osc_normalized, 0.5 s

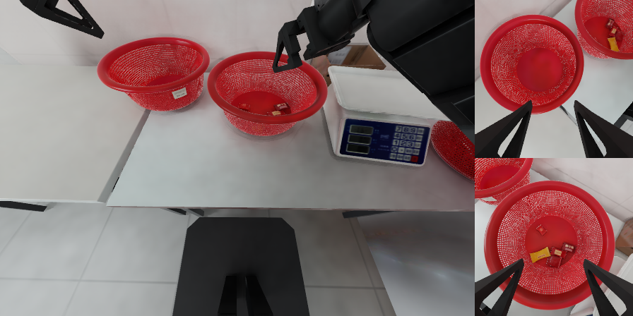R 568 -102 195, 49 30 -82, 55 -84 2, 96. L 593 331 244, 36 -36 -86, -71 -70 0, 66. Base. Camera 221 25 348, 49 0 -87, 1 -100 1

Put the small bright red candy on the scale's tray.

[0.111, 0.204, -0.280, -0.085, 0.067, 0.531, -0.49, 0.000, 0.000, 0.000, 0.000, 0.000, 0.000, -0.30, 0.000, 0.000, 0.000]
